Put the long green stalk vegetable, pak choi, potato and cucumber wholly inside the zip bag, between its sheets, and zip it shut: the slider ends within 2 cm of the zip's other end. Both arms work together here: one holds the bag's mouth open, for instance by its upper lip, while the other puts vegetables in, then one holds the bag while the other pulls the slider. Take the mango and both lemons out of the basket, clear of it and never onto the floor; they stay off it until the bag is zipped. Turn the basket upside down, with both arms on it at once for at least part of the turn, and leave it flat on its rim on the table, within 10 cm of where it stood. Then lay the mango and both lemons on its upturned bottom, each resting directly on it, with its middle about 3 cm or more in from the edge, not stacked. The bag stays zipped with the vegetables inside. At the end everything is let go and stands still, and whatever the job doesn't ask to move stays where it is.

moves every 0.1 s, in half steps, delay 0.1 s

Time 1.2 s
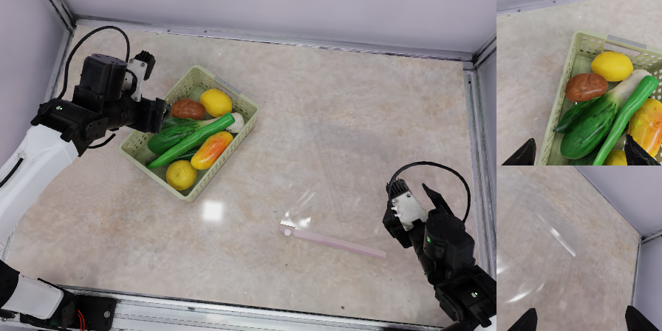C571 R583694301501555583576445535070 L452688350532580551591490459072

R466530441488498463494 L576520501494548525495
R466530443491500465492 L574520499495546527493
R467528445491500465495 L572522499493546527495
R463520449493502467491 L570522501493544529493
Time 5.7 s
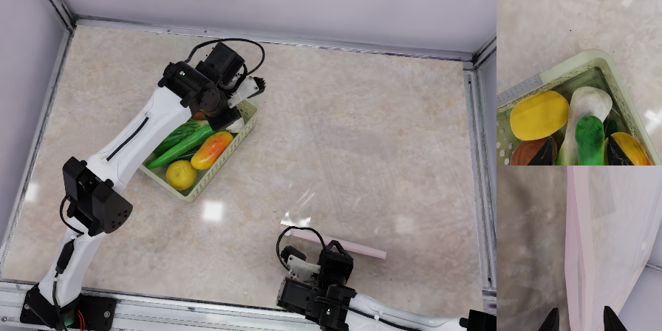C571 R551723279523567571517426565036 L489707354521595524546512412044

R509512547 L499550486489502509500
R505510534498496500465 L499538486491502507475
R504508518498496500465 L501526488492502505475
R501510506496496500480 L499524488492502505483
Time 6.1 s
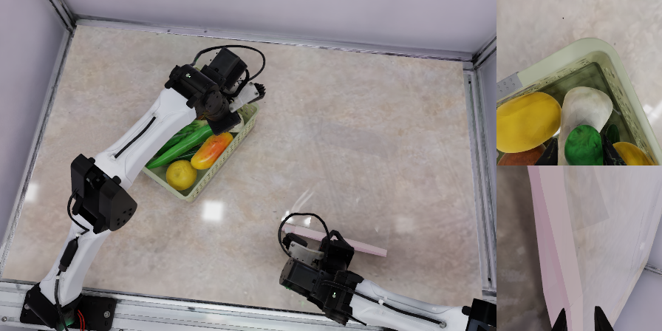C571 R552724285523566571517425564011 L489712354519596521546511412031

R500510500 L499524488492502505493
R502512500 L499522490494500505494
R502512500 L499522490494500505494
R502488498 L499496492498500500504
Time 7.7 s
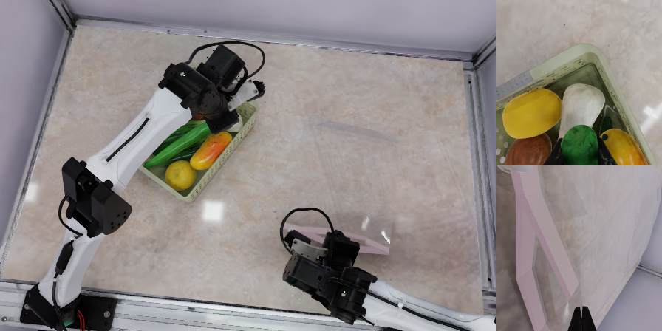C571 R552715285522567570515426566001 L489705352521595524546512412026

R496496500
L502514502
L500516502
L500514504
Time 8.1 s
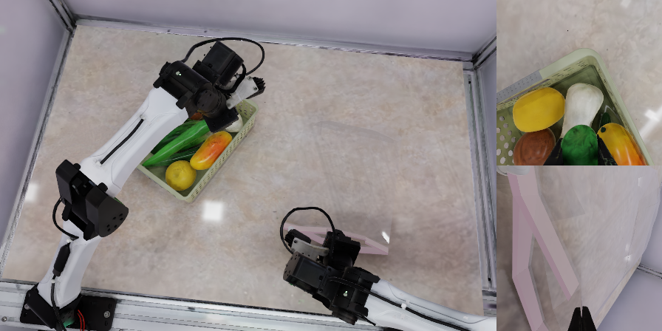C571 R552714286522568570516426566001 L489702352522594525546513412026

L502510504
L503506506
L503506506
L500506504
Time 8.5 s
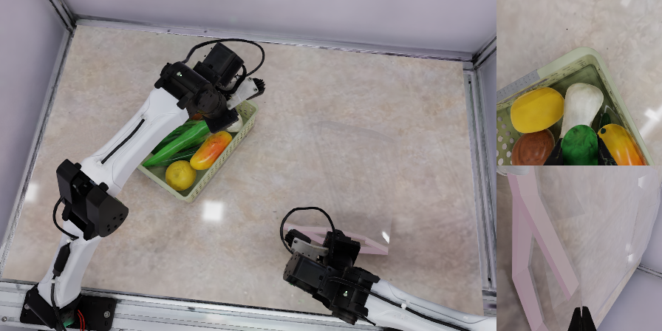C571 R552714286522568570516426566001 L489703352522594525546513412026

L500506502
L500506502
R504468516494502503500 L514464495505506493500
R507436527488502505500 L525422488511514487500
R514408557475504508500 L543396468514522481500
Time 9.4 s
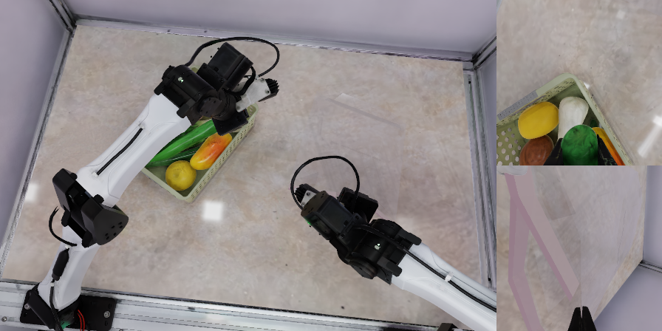C571 R554693302518577561533436570001 L497692347531590529537517409026

R511502505453484494500 L518444462509514485500
R513496511455488496500 L523450468510514483500
R516484517458490500500 L529448465510516483500
R511464535456494504500 L532448453510518481500
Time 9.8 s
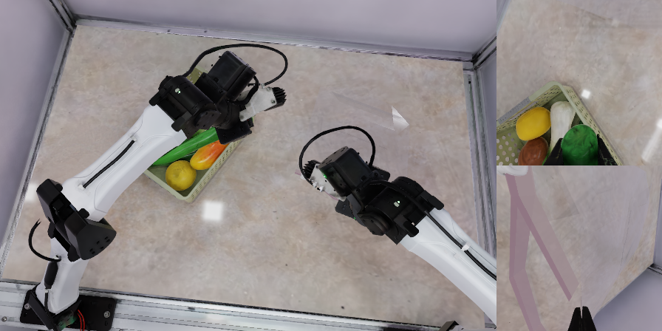C571 R556687309516587547533450580001 L500687340536588530533518407026

R510478523464494503500 L528444461510516483500
R510502495470492499500 L534434453514518479500
R505526469475490494500 L537428446516520476500
R497526468479488494500 L541432428516524474500
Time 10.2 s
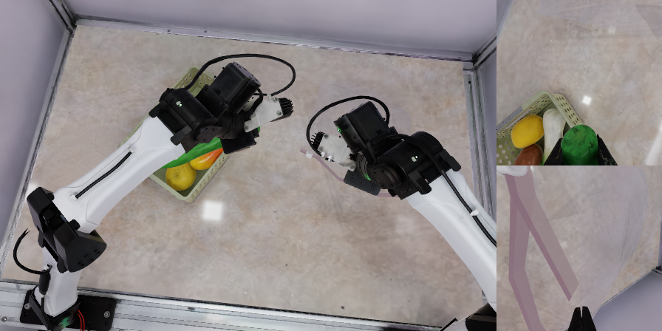C571 R559680316514592538536460584001 L504684334542586531528520406026

R494522480486490497500 L546424419517526472500
R492520485490492497500 L548420419519528470500
R493516491492494499500 L545420423521528470500
R495514492494496499500 L543426424521528470500
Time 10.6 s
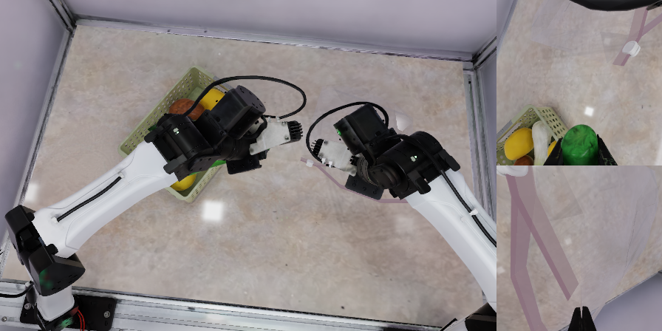C571 R559682313513593533534464587001 L510678322551580530519524405026

R498512496 L541430422519528472500
R500508498 L538430420519528472500
R500504498 L536430418519528470500
L532432417519528470500
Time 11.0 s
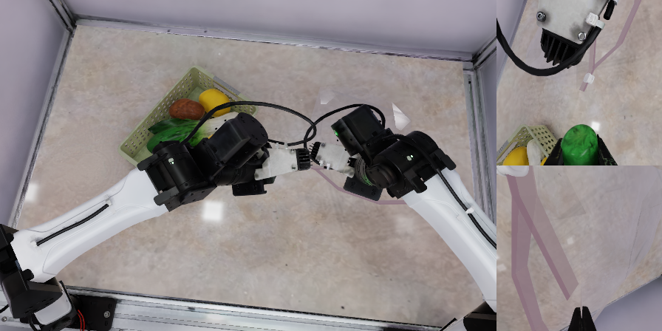C571 R558683313513594532532466588001 L515673310562573529510530405026

L530432415521528470500
L530432415521528468500
L528434413521528468500
L524436413521528468500
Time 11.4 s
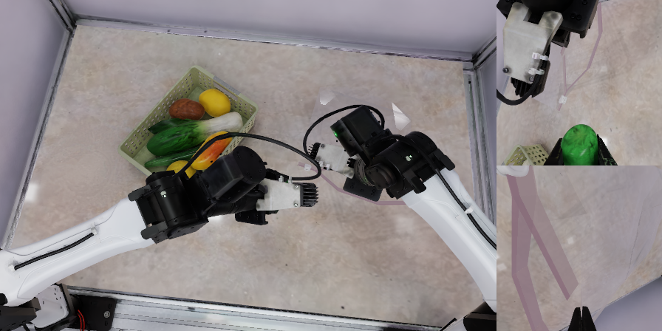C571 R558683312513594531532466589001 L519668297572565526501536407026

L522436414521528468500
L520438414523530468500
L518438414523530468500
L516440412523530466500
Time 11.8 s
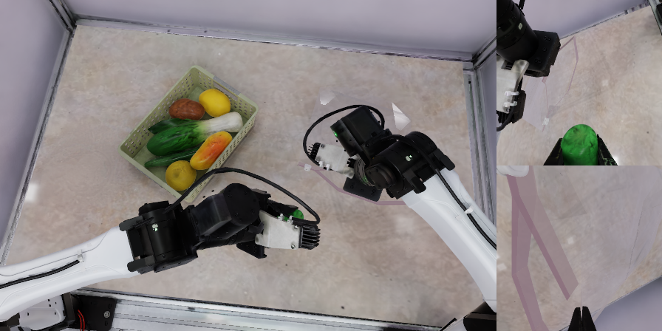C571 R558683312513594531532466589001 L522665283581555520493543410025

L513442410523530466500
L513444408525532463500
L513442408526534461500
L514444412528538459500
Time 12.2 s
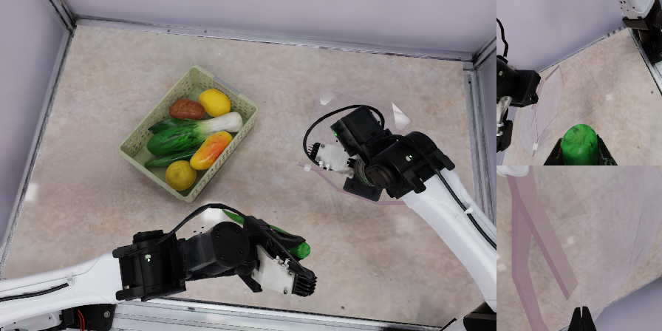C571 R558683312513594531532466589001 L523662271587547514486551415025

L514444414528540457500
L515446422530544455500
L513446426530544453500
L514448440530546453500
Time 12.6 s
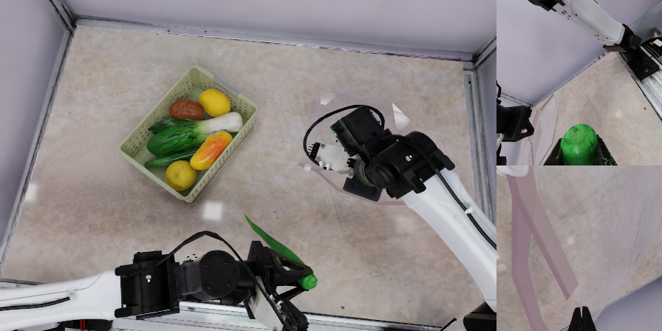C571 R558683312513594531532466588001 L526661258595533501479563425025

L515450450530548453500
L518456462532548453500
L519474472532548455500
L519494484532548459500
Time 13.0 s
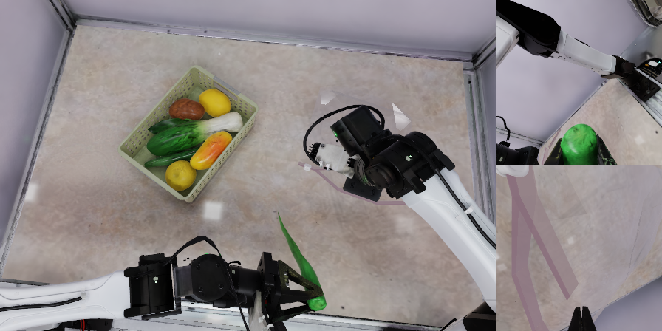C571 R558683312513594531532466588001 L529657251597516484478575438025

L515498491532548459500
L511498493530548457500
L507496493530546459500
L501492492525538463500
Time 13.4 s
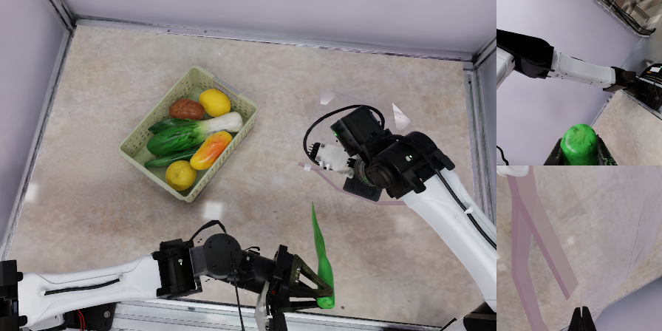C571 R558683312513594531532466588001 L533661251594505467478584451025

L497484492523532468500
L496474496519528470500
L498474502517524472500
L503478508518522474500
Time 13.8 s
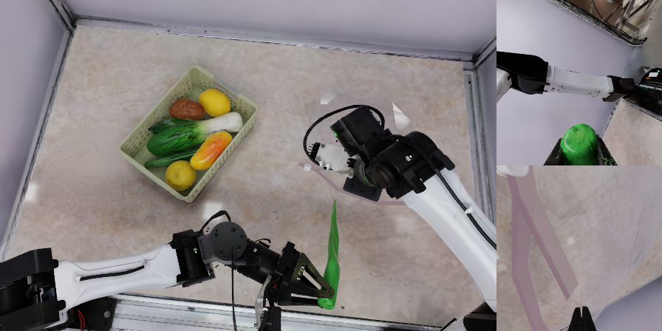C571 R558683312513594531532466588001 L534664251589499454481590460025

L503484508516520476500
L501486506514518481500
L496484504511514485500
L494480503509508487500
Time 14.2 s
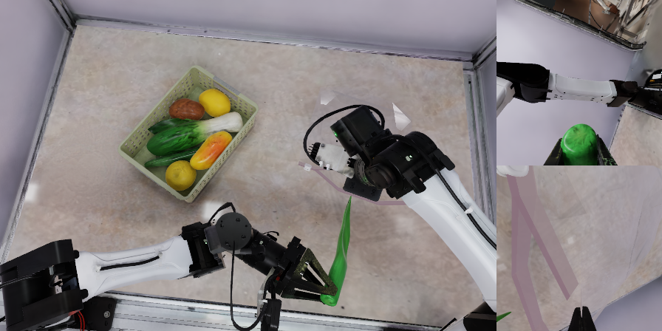C571 R558683312513594531532466588001 L536665252585495447484593466025

L496478502507506489500
L496480504507504491500
L498482504505504491500
L499486506503502494500
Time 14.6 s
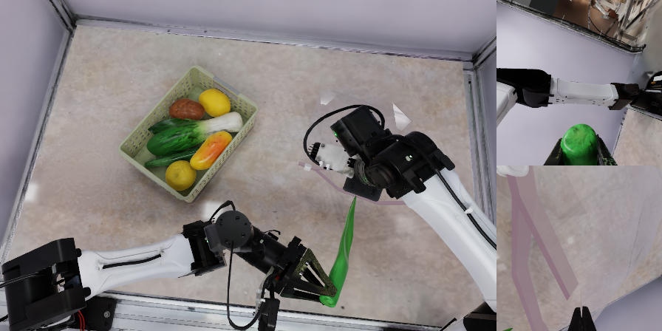C571 R558683312513594531532466588001 L535663252583494445486594468025

L498494504
hold
hold
L502504502
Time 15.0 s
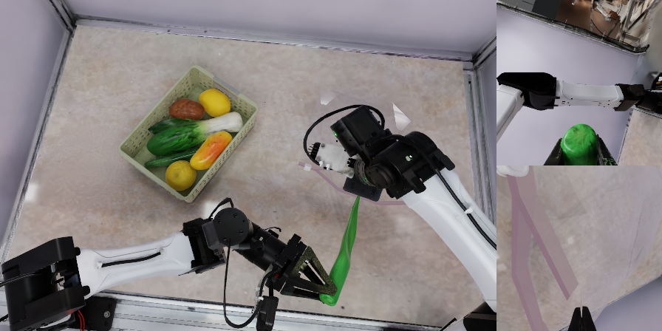C571 R558683312513594531532466588001 L535661252583492444488594469025

hold
hold
hold
hold
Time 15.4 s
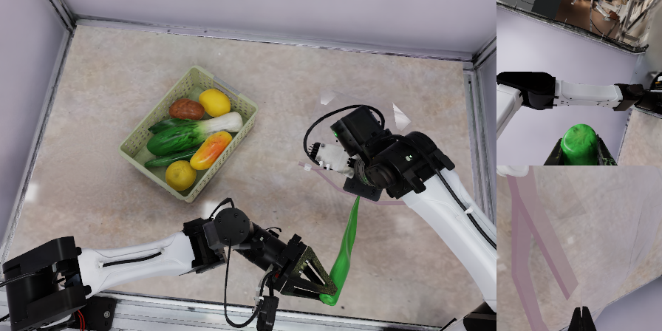C571 R558683312513594531532466588001 L535662252583492444488594469025

L510512523500496502500
L520524544500494502500
L530536563500492504500
L531542569501492506500
L528540566500492504500
L526536560500492504500
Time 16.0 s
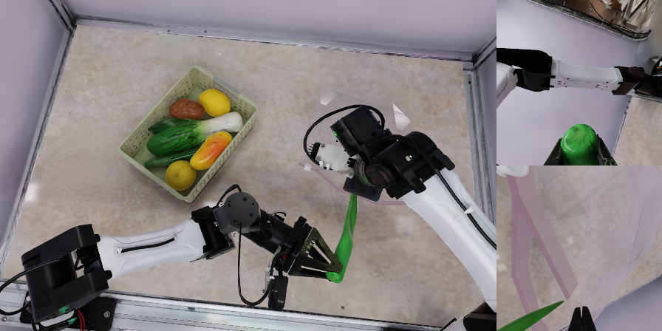C571 R558683312513594531532466588001 L540667262586494449488594468025

L526540560501492506500
L526542560501492506500
L526546562499492506500
L524548562499492508500
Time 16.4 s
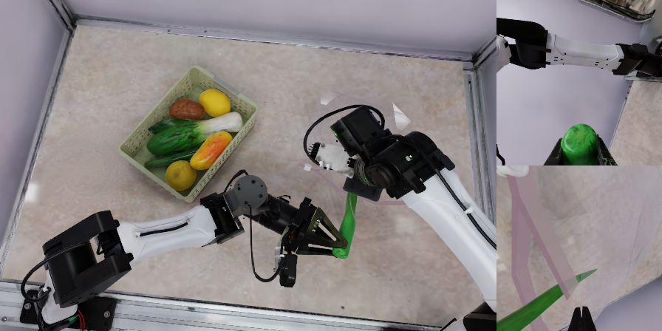C571 R558683312513594531532466588001 L544673273588495453489594468025

L524552560497492510500
L524550560497492510500
L524548560497494508500
L524552560497496508500
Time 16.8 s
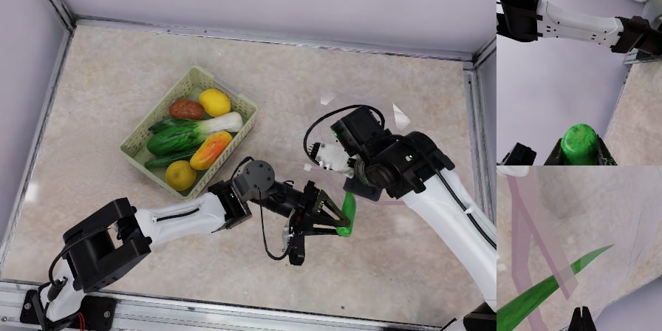C571 R558683312513594531532466588001 L548680283591497458488594467025

L524554562497498506500
L522556560495500509500
L514540539495500507537
L506524516497502506537
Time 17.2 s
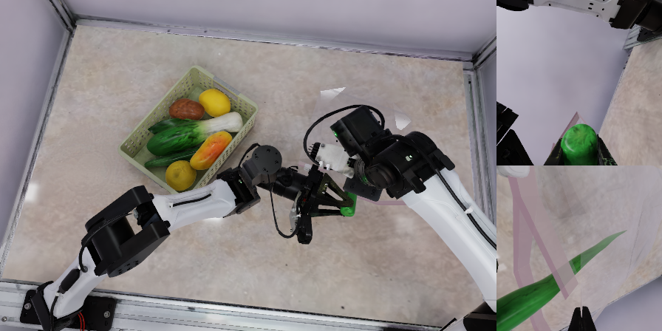C571 R558683312513594531532466588001 L552687294592498461488593467030

L500510496496504504527
L499504492
L501504492
L501504492
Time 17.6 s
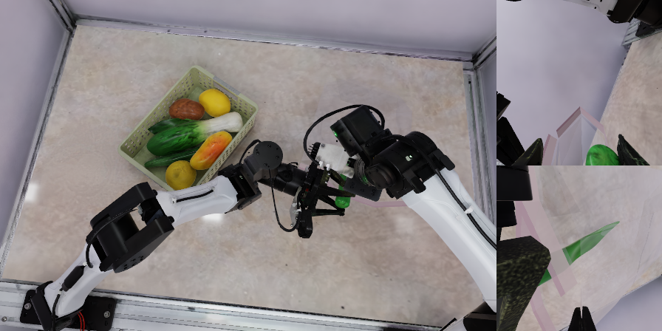C571 R558683313514594531532466588001 L552688296592498461487593466061

L501504492
L472502497
L444500501
L416496504494496505500
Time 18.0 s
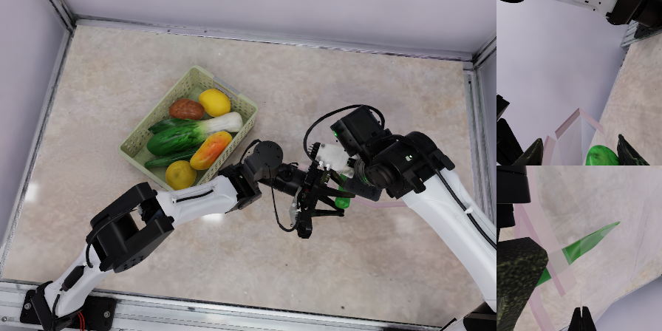C571 R558683313514594531532466588001 L551690295592500460485593465061

L402470509492492503500
L405432517488484501500
L411414517482478502500
L423424515475474508500
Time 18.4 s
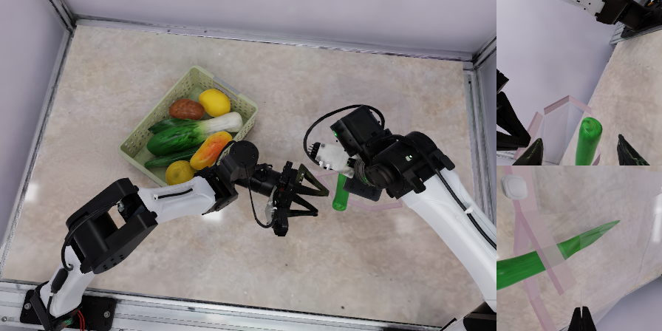C571 R558683313514594531532466588001 L540694297593504463480589459061

L434444522467468513500
R508480515506498497500 L445468529462464520500
R515460531512496495500 L449488533456460524500
R521440546516494494500 L451502535454460527500
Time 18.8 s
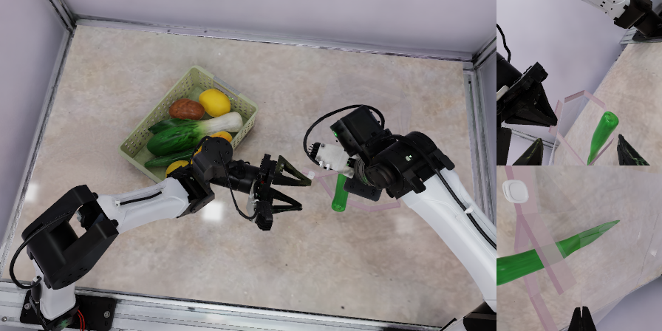C571 R558683313514594532532466588001 L529683299597505474482582446061

R525422556522494494500 L451504535454460527500
R533420555521496492500 L451506537454458527500
R537424553519494490500 L451510537454458527500
R535426551519494490500 L453514535454458527500
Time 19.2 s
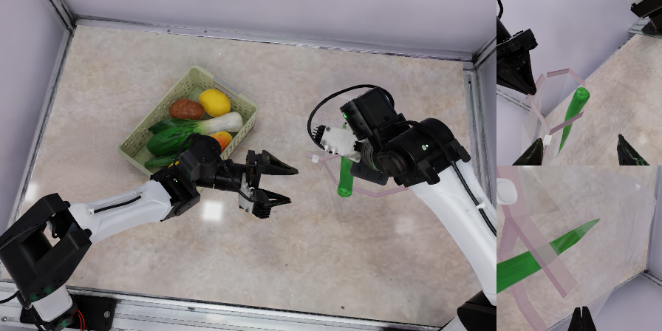C571 R560673320513590541529457586001 L523683304599513489483568428061

R535426551519494488500 L453516535454458527500
R535426549519494488500 L453522535455458528500
R535424549519494488500 L451522533455458528500
R531448533513496491500 L449522533455458528500
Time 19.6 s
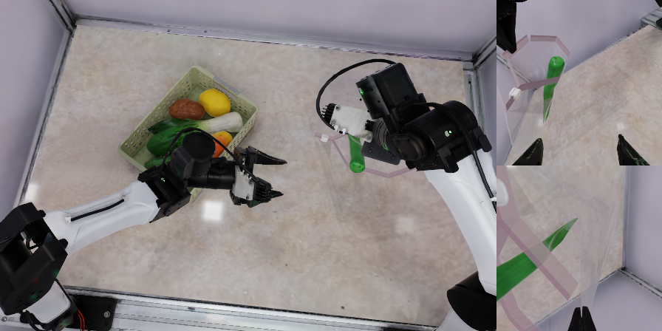C571 R562663329515586549525448582001 L518684308597524502489551414061

R526468518507498493500 L449520533456458526500
R520488502501500494500 L451514533456458526500
R514490501 L453504535460458524500
R510488503 L455496534462458522500
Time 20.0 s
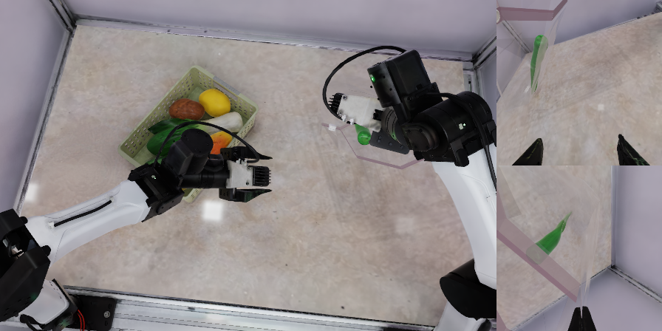C571 R565659331516584552522446581001 L513689311592538511498533405061

R511486505 L453492535462458522500
R509486505 L451496533462458522500
R507490505 L451498533460460522500
R504494504 L451500531460460524500
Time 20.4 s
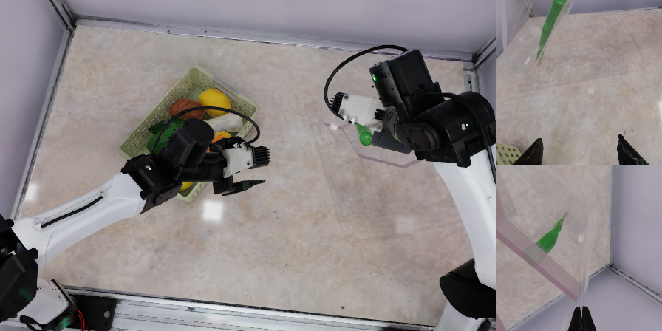C571 R566658331517583553522445580001 L507690316583553518513513402061

L451502529460460524500
L450508527460460526500
L450522525459460528500
L448534525455460530500
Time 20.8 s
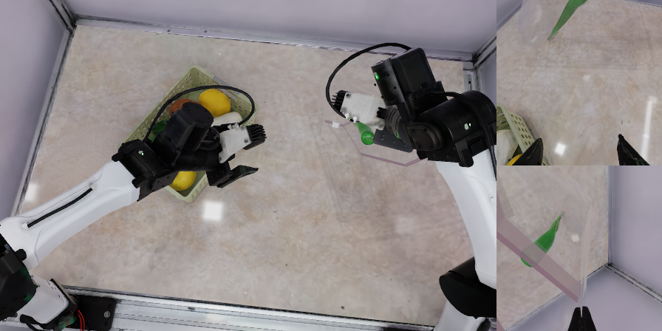C571 R566658332517583553522444580001 L503688320575562521527500404061

L448538523455460530500
L446534523455460530500
L446530521457460530500
L446528519457460530500
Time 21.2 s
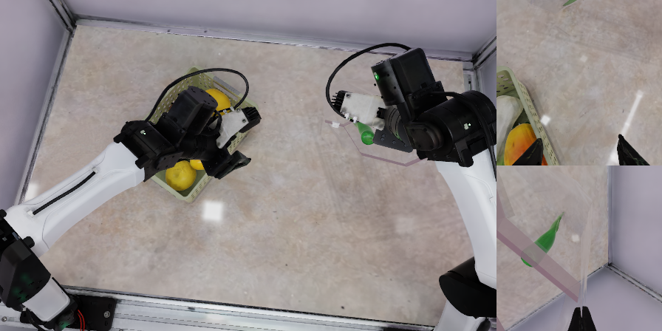C571 R566658332517583553522444580001 L497690325562576519546485412061

L445528515457460530500
L445530513455460530500
L443530514455462530500
L441532512455462530500
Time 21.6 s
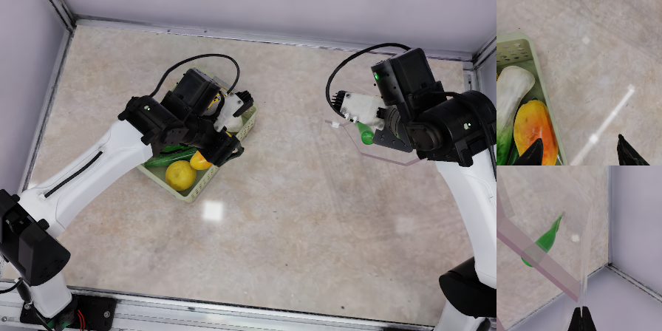C571 R566658332517583553522444580001 L492692330550586513562475425061

L439534510455462530500
L438540506455462532505
L442540502457466530505
L449536495464472526500
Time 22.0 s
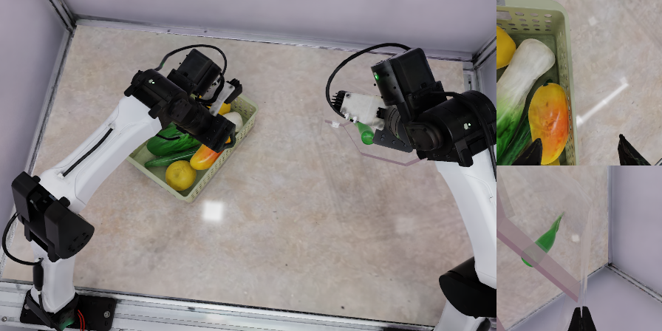C571 R566658332517583553522444580001 L487695335539592504576470442064

L455534490470478523500
L461528488476482518500
L467522493481486516500
L470522497483486514500
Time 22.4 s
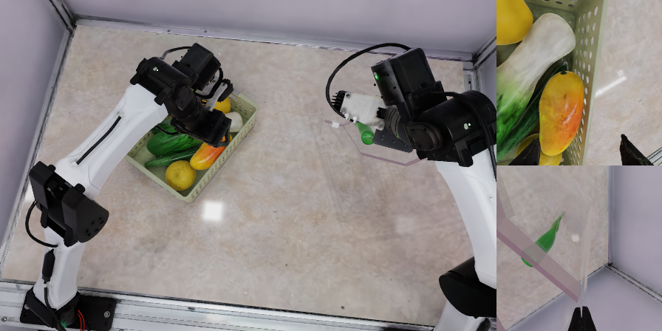C571 R566658332517583553522444580001 L482699335532595495583470454066

L472522499485488513500
L474522499487488513500
L474522499487490513500
L478518496489492511500
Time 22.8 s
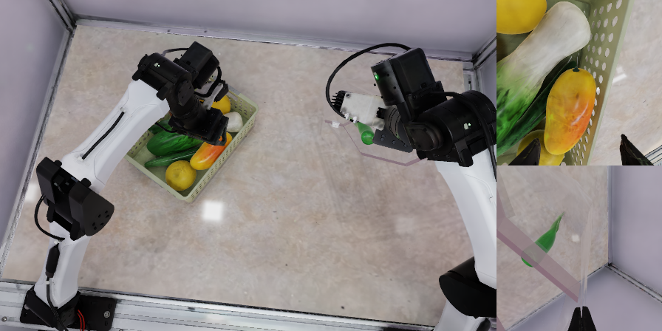C571 R566658332517583553522444580001 L480702336529595491587470460066

L480512498491494509500
L482510496493494509500
L485506495495496507500
L487506493497496506500
